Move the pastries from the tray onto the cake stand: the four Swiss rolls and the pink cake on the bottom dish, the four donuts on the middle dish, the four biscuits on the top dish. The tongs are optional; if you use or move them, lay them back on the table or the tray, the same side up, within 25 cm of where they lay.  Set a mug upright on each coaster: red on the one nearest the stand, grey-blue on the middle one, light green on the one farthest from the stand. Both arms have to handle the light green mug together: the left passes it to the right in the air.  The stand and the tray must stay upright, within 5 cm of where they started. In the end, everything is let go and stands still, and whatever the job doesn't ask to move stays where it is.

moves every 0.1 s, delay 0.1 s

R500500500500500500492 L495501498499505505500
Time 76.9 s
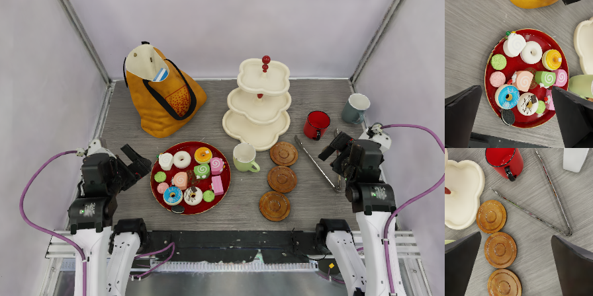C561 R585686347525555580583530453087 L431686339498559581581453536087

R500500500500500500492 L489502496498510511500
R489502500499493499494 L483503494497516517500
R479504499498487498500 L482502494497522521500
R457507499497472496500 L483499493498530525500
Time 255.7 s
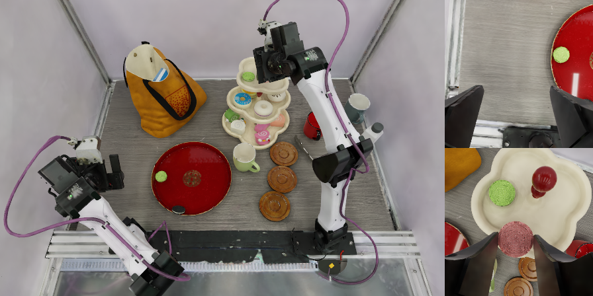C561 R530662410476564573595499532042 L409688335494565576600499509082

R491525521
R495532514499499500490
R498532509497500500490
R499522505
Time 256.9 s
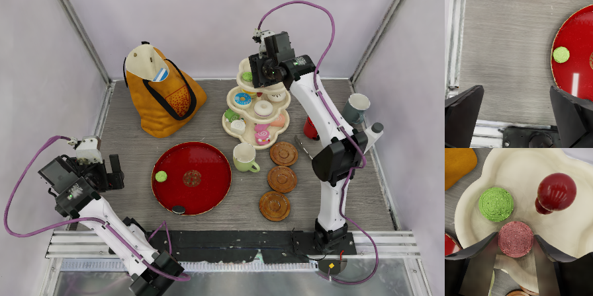C561 R528673415475565572595500532042 L409688335494565576600499509082

R500497498
R500497498
R500497498
R500496498
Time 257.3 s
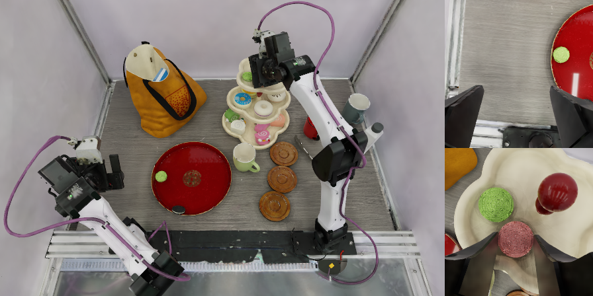C561 R528674415475565572595500532042 L409688335494565576600499509082

R500495498
R500496498
R500496499
R500497499
hold
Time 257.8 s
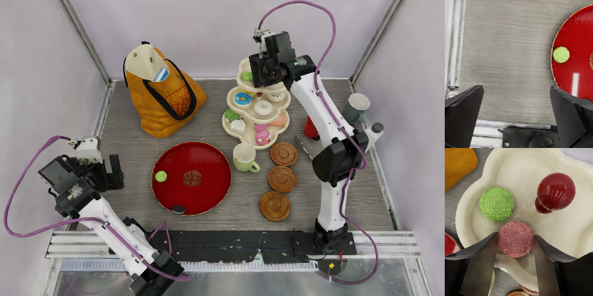C561 R528672415475564572595500532042 L409688335494565576600499509082

hold
hold
R500500500500500500517
R500500500500500500517
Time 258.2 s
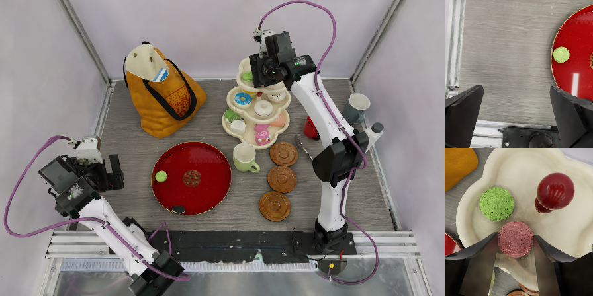C561 R528672415475564572595500532042 L409688335494565576600499509082

R499500500500500500515
hold
R500498499
R501496499
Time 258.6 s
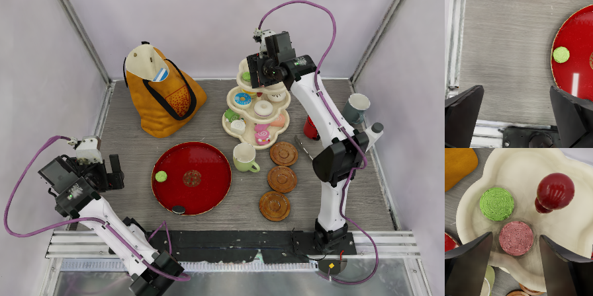C561 R528672415475564572595500532057 L409688335494565576600499509082

R503490494499500499500
R504484490
R508475480496500498500
R511474471494500497500
R505476471496499498500
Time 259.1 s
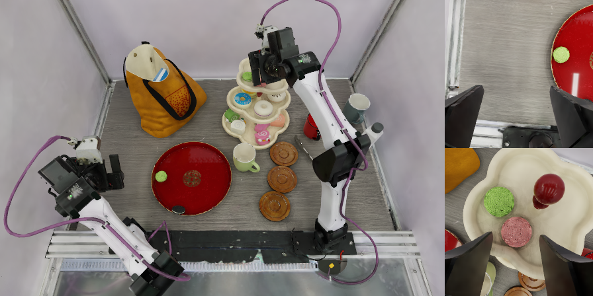C561 R530663412475563574595500532057 L409688335494565576600499509082

R496486476498497499500
R477495474501492500500
R459493471505487502500
R444501460505483503500
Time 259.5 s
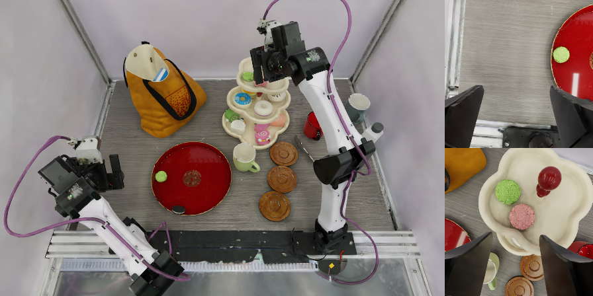C561 R526659404471563572593500537057 L409688335494565576600499509082

R435505457506481503500
R430518459504481502500
R427527464502482501500
R426538471501483500500
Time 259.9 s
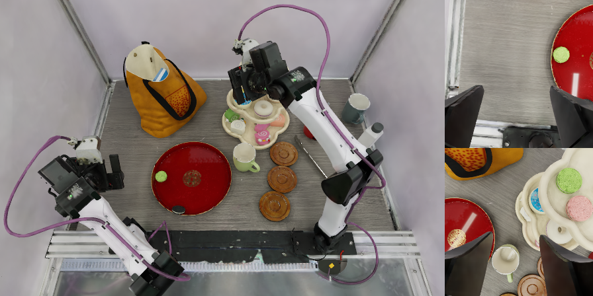C561 R506662388456560566583500556057 L409688335494565576600499509082

R426545474499484499500
R426550475498483498500
R424554477498482497500
R422564475497480495500
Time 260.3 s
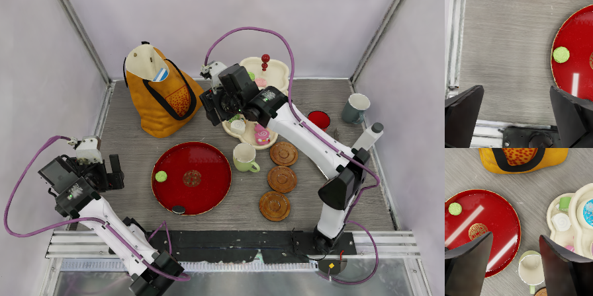C561 R485671377444560557572501570057 L409688335494565576600499509082

R422569472497478493500
R424569468497476493500
R425565466498474493500
R427559465498473493500
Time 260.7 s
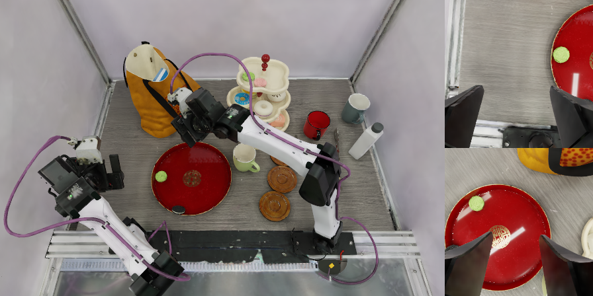C561 R464690366438567541555501583057 L409688335494565576600499509082

R428553464499472494500
R433551468500474496500
R441554469500477495500
R452552481501484498500
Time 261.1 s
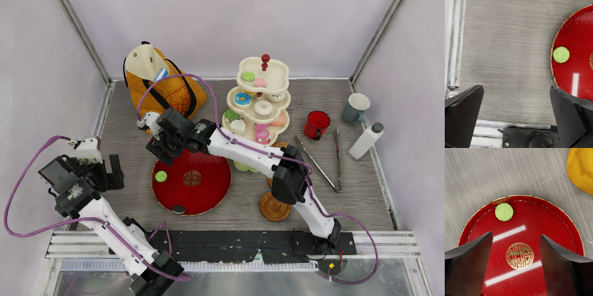C561 R443702356431568525535500594057 L409688335494565576600499509082

R458547493503490502500
R479546497501495499500
R492543499500497497500
R498536497500498496500
